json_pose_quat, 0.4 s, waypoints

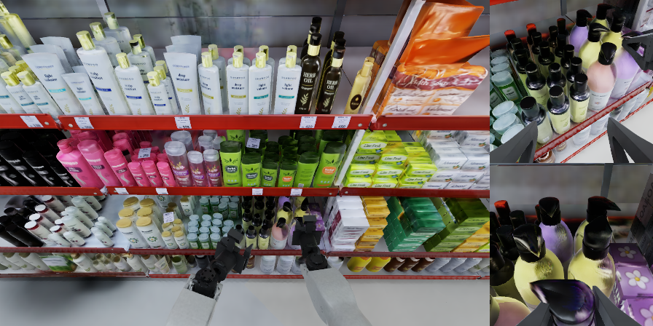R 645 -139 189, 95 4 -31, 4 -100 -1, 30. L 525 86 251, 78 -46 -43, -51 -86 0, 59. Base. Camera 157 62 1042, 68 2 -73, 2 -100 -1
{"right": {"position": [0.645, -0.139, 0.189], "rotation": [0.016, -0.808, -0.012, -0.589], "gripper": 0.030}, "left": {"position": [0.525, 0.086, 0.251], "rotation": [0.142, 0.816, -0.222, 0.514], "gripper": 0.059}, "base": [0.000, 0.000, 0.000]}

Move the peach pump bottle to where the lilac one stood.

{"right": {"position": [0.645, -0.140, 0.201], "rotation": [0.016, -0.812, -0.012, -0.583], "gripper": 0.015}, "left": {"rotation": [0.142, 0.817, -0.221, 0.514], "gripper": 0.060}}
